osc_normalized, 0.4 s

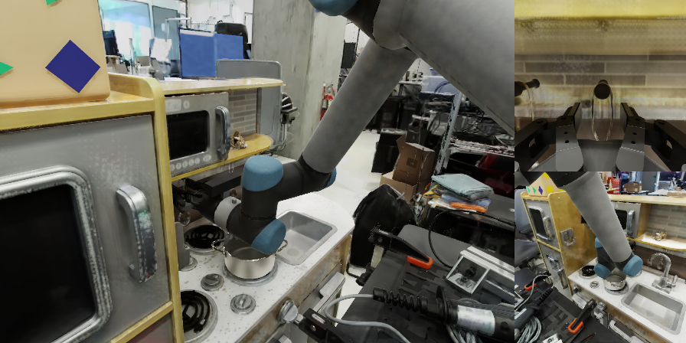R 821 5 231, 99 6 9, 6 -100 0, 45. Camera 229 398 548, 61 -71 -36, -75 -66 4

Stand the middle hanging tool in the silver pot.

[0.003, 0.002, 0.001, 0.000, 0.000, 0.000, 0.88]
